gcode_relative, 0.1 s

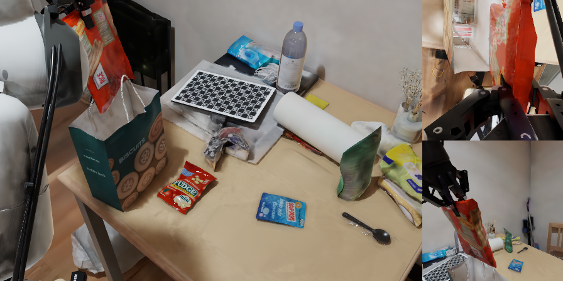R 440 384 493, -2 -43 -90, 24 -88 41, 24. Camera -8 -330 971, 54 44 -72, 64 -77 0

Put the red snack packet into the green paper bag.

G91 G1 X-0.3 Y-0.2 Z0.1 A-0.2 B0.0 C0.2 S23.8
